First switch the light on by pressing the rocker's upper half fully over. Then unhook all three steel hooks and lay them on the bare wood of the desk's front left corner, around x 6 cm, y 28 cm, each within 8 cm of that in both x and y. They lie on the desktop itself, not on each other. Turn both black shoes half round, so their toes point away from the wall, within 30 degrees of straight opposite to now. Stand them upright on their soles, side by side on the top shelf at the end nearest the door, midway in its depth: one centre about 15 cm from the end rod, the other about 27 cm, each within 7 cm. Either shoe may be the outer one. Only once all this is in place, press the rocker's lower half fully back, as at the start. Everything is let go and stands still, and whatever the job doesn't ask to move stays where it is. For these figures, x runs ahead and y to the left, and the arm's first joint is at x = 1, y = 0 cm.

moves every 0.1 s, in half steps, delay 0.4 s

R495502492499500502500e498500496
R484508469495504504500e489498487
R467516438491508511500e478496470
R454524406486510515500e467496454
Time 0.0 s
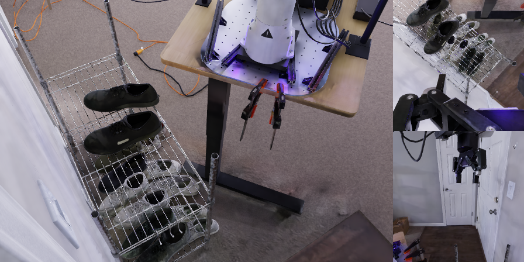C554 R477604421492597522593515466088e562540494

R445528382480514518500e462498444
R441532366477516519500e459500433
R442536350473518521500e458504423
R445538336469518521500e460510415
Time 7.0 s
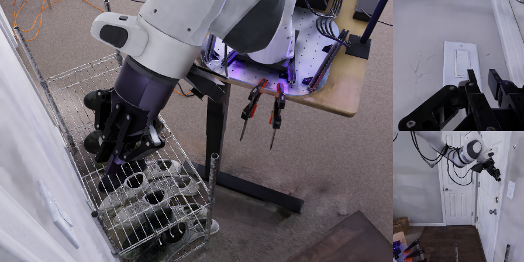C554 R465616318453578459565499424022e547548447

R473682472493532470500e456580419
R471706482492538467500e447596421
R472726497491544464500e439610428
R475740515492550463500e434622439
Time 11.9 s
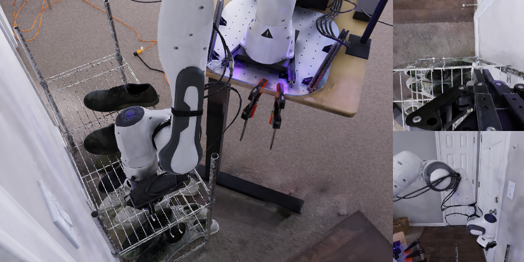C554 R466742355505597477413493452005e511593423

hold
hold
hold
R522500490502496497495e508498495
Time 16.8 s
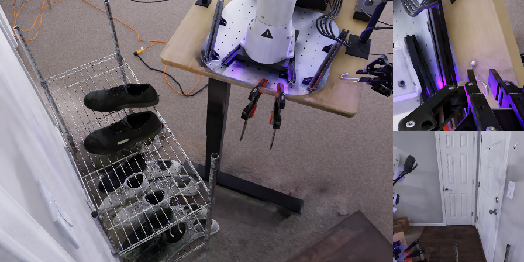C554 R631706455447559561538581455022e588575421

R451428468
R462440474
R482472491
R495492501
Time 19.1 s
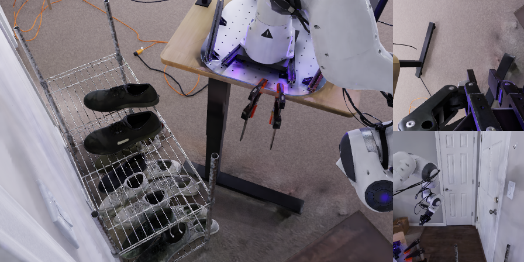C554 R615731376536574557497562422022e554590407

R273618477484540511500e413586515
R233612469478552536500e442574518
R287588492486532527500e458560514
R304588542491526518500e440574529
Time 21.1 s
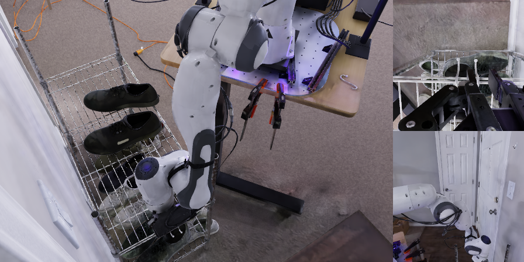C554 R477793361513599492414507449022e515636416

hold
R500518500
R501536498
R501546498
R500540496
R498524499
R495516504
R493508508502500501478
R496502502500500500478
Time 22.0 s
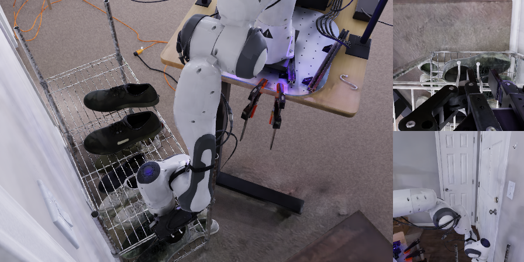C554 R478800361513599492414507449022e515643418

R499500502500500500480
R499500502500500500490
R500498500500500500494
R500496500500500500494
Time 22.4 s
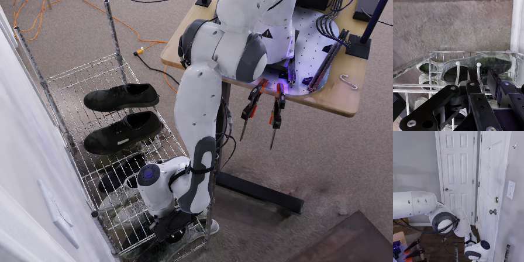C554 R477803362513599492414507449015e516647419

R500474500500500500494
R499452502
R497418505
R497402510
R501392510
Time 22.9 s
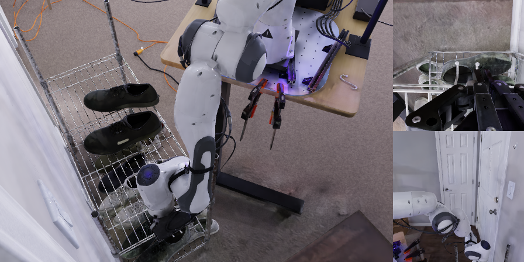C554 R477802362513599491414507449006e516645419

R506390506
R507392504
R506392506
R506392506
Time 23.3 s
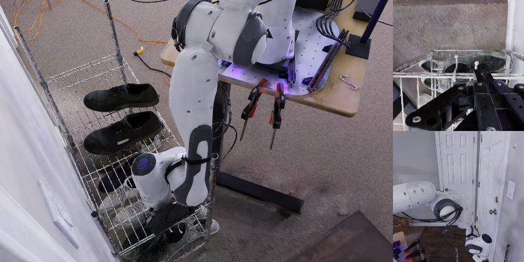C554 R476785362513599491414507449006e513629416

R506390506
R507390504
R506392506
R503408507
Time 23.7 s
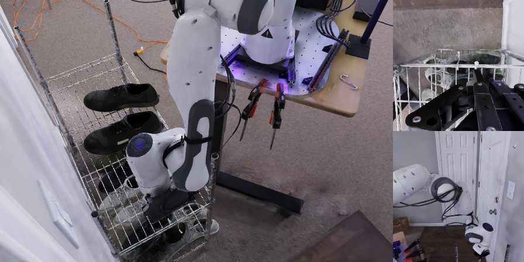C554 R476763361513599491414507449006e514606417

R503424507
R503464507
R503492507
R501506505
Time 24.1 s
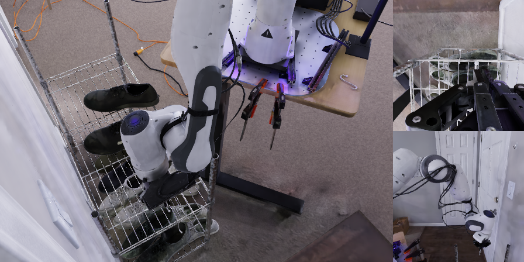C554 R477740361513599491414507449006e519588420

hold
hold
hold
hold
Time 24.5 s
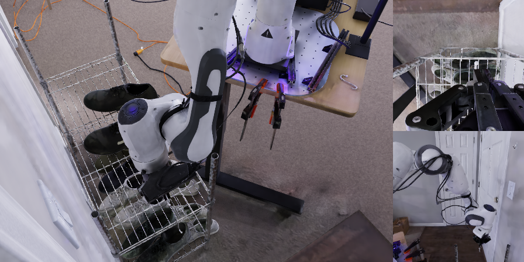C554 R477733361514599491414507449006e521581422

R526500492502496497495e509498496
R599498471505484489495e524492491
R702494449509466477495e547486484
R795482455517450468495e571478480
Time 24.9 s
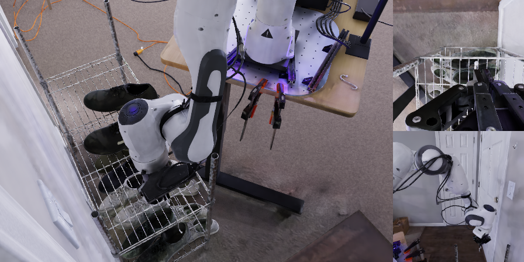C554 R477733361513599491414507449006e522581422

R850466491525436466495e587474480
R706474508516462482495e549482492
R712462545519456484495e555478498
R778440616532426475495e571474503
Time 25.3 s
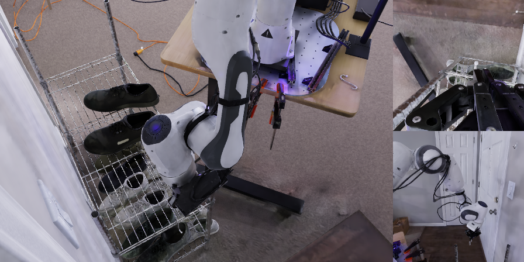C554 R508732355527596501427521434006e528579420

R734446581524448487495e570478500
R699440607521446501495e584472509
R673420692536418494495e566474519
R644438641525442501495e556480515
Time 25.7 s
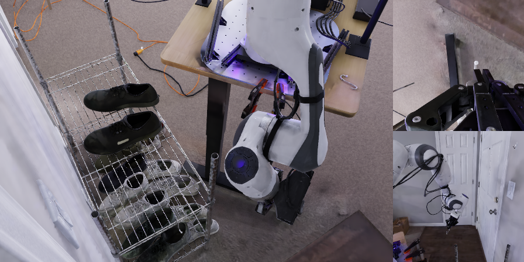C554 R565724363538587532467545417006e542575418

R619434636513444513495e577470528
R560418682526424511494e557472533
R566402715521406527494e580468546
R546412671504416528494e581462559
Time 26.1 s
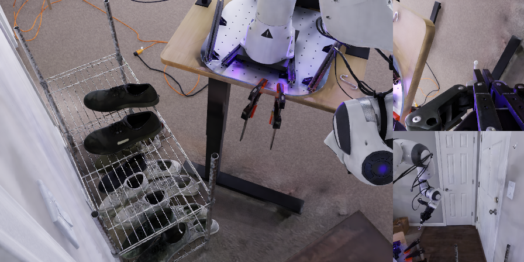C554 R611709393516575564510563423006e559569420

R495428616504436524494e547474545
R480454567502458515494e520486524
R490474536499476509495e511492513
R499490513498492503495e505496508
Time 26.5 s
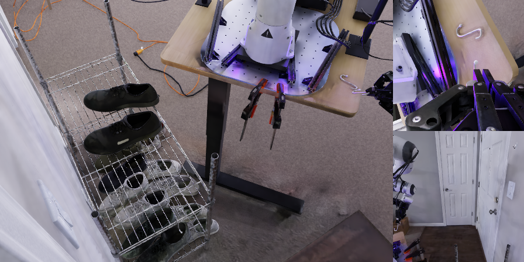C554 R627692432464565567539576448006e576563427

hold
hold
hold
R504500500
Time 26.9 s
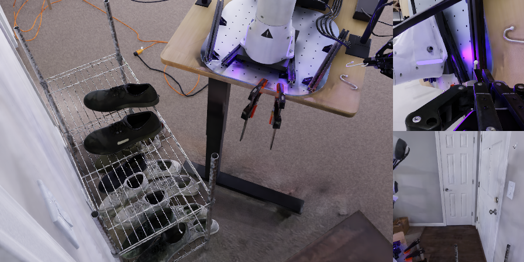C554 R625683446439559554543581460006e583559434

hold
hold
hold
hold
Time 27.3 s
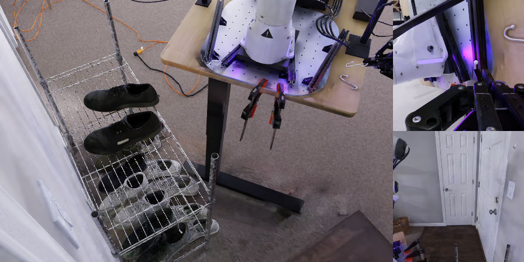C554 R624683446440559554543581460006e583559434

R500528500
R500558500
R499578502
R500574500
R502562497
R502560497
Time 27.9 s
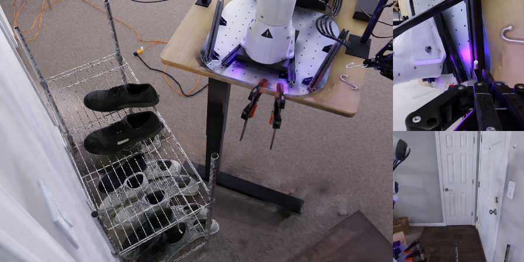C554 R625686446440559554544581460006e583561432

R501546498
R499532497
R500510496500498500517
R502502497500498500517
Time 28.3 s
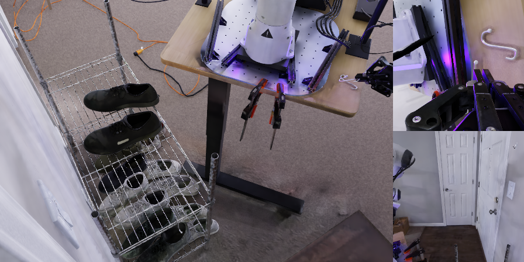C554 R625701446440559554543581461006e587570425

R503500495498500499516
R503498495500500500507
R511480486
R519464476
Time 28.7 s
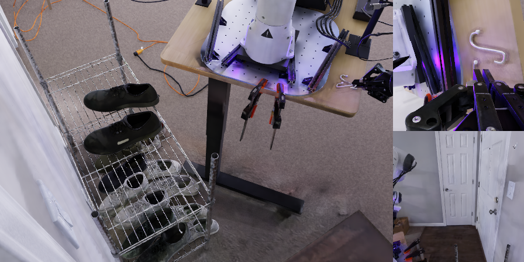C554 R625706446440558554544581461010e588574422

R496436465
R465422462
R451428465
R459442475
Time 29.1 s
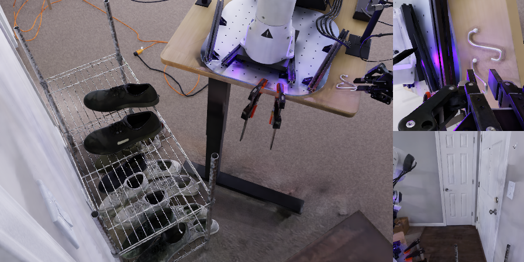C554 R627704444440559554544581461022e588573423

R479472492
R495490501
R501502505
hold
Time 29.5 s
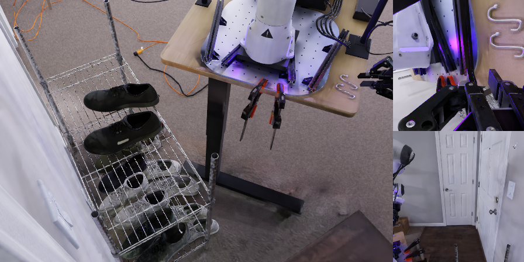C554 R621690435440559554544581461022e583565428

hold
hold
R503508490499506497500e496504495
R513532463499522490500e482518475
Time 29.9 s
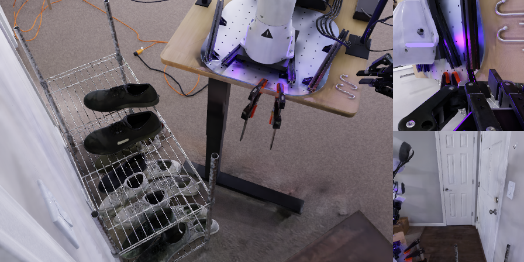C554 R619688435440559554544581461022e581563429

R519564418501544479500e462542447
R513596367501564472500e437568422
R490624323494578471500e415588413
R450646289486590473500e393604421
R386666269479596478500e375616436
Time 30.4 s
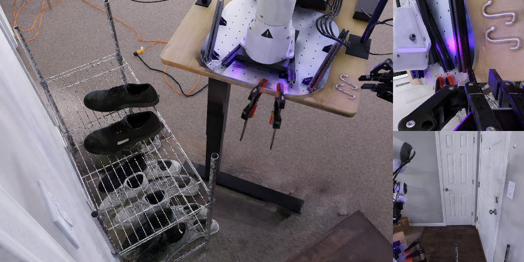C554 R622692430450562560543578455022e578566426

R310684270472600488500e360626457
R375608375484554495500e418576481
R340610401483552501500e420578496
R260644387474578519500e409592510
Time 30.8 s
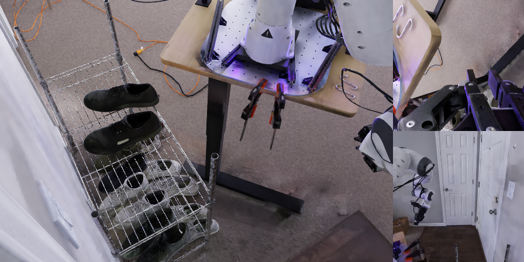C554 R614720390506573568519566427022e560583411

R281622425479554508500e410582513
R275624492485546505500e397594531
R254616481482560529500e433582534
R299590499486538519500e451564526
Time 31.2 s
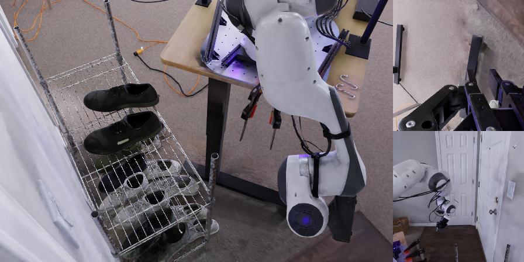C554 R576749357536584541474552418022e538603407

R321590552489532510500e432574546
R317570539490540524500e456558538
R302574564493534526500e457562544
R390554557495518511500e465548538
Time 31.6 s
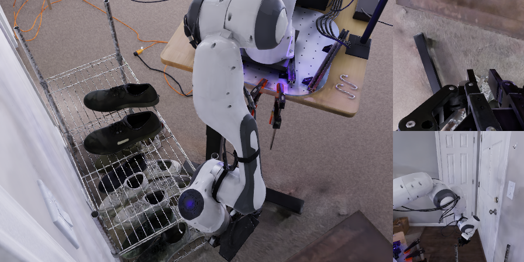C554 R522776353537592513436535431022e519621412

R470512507497504505500e495514509
R509492482
R506496494
R495502509
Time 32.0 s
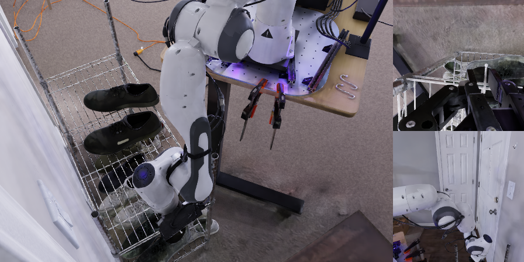C554 R485792366526597500417522448022e507634421

R496500502
hold
hold
hold
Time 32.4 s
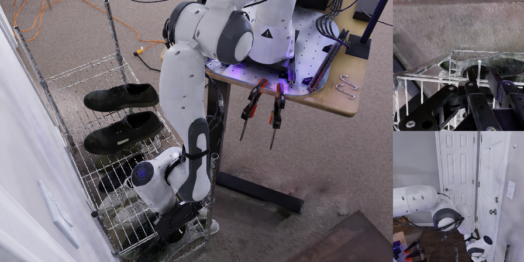C554 R483793365524597499417520449022e507635422

hold
hold
hold
hold
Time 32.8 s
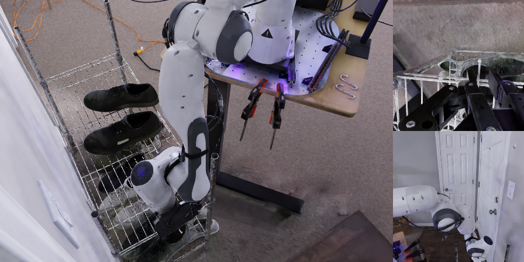C554 R484793365524597499417520448022e507635422

R502518501
R503536502
R506546501
R505540499
R500524500
R496516507
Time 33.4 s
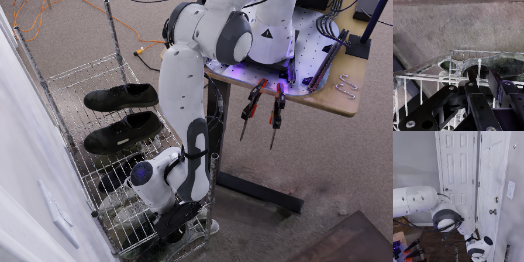C554 R484795365524597499417520449022e507637422

R496508507500500500478
R498502503500500500478
R498500499500500500480
R500500500500500500490
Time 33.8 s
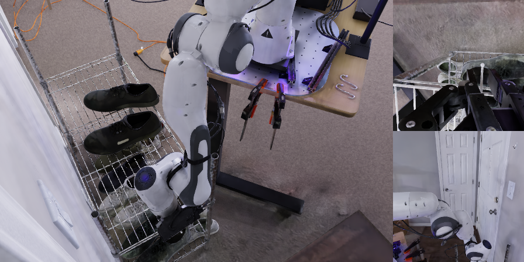C554 R485802366524597499417520448022e509645423

R501500498500500500494
R501498498500500500494
R498478499500500500494
R497456498
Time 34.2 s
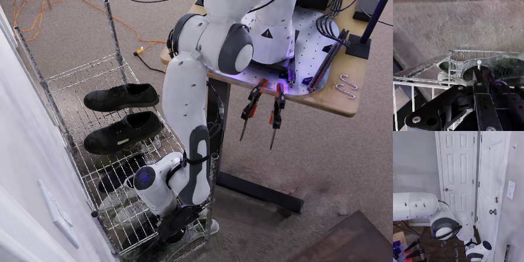C554 R484802367524597499417520449006e509645424

R493424500
R492410505
R497402505
R504400505
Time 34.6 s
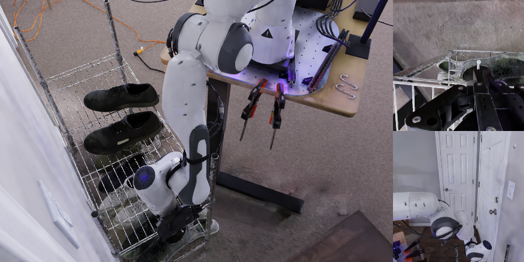C554 R484800366524597499417520448006e508643424

R508398502
R509396505
R509396505
R510398506
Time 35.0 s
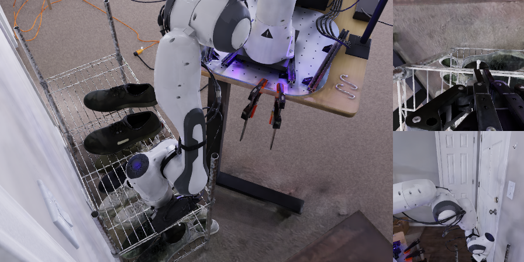C554 R482782366524597499417520448006e505624422

R510398503
R510398503
R507412504
R507428504
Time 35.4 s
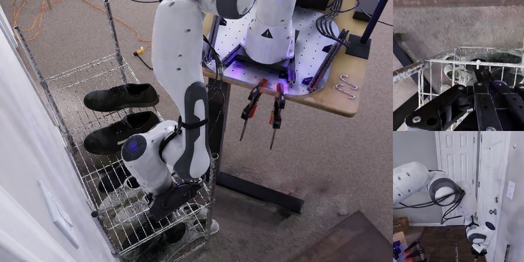C554 R483760366524597499417520448006e506603424

R504468505
R505492503
R503506502
hold
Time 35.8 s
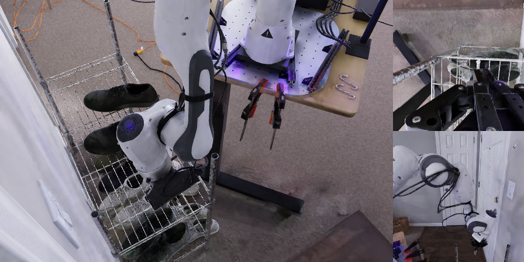C554 R484740366524597499417520448006e509587428

hold
hold
R523496493499494497494e504498498
R585490477503480490494e523492486
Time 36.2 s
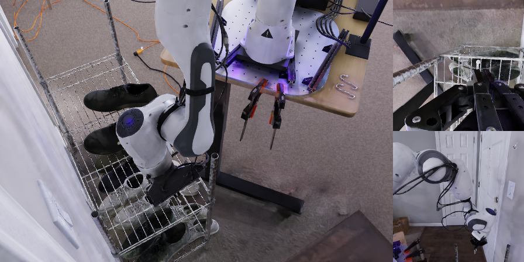C554 R484738366524597499417520448006e510584429

R673480462511462486494e552484468
R749466464518444483494e584476455
R799454493523430481494e606468452
R816442542528418484494e620466461
R808430594534408490494e631462474
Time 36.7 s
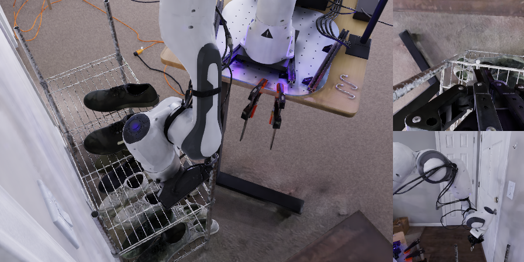C554 R497737363529595504424526440006e514583427

R784420645536404499494e640460489
R737414677535402505494e640460505
R680412694531402514494e634460523
R621414690525404520494e621464536
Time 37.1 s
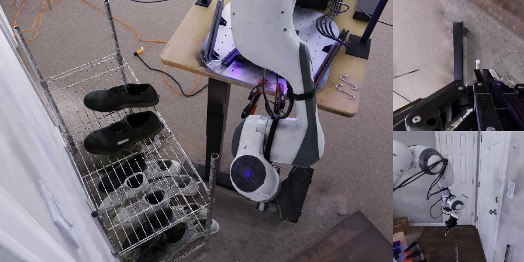C554 R562726366530587539473547416006e536577418

R573418669519412523494e606468546
R536426641513424524494e585470549
R514436604507438523494e565478544
R503454568501454517494e544484536
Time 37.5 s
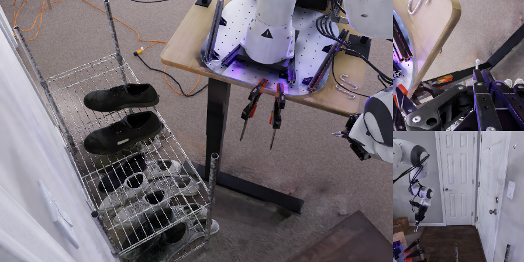C554 R610707405483573567531568434006e565569420

R496474533500474512494e524490522
R493492508500492504494e505496508
R495502497
R496502495
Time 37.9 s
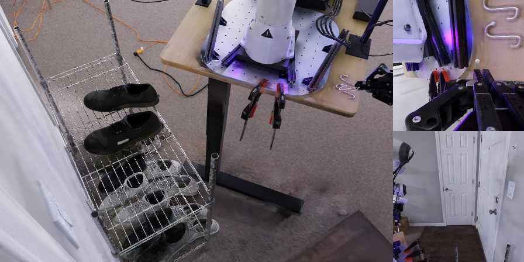C554 R619692434439561551548579463006e583564429

hold
hold
hold
hold
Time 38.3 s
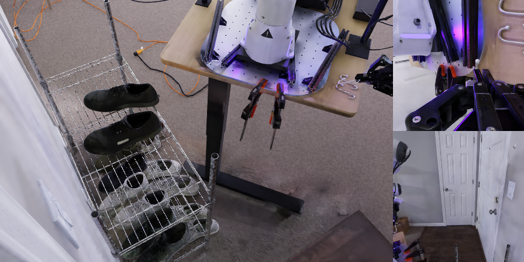C554 R618690436434559546548581466006e586563431

hold
R500530500
R500558500
R502574501
R501564498
R503540495
R502528497
R502512497500500500516
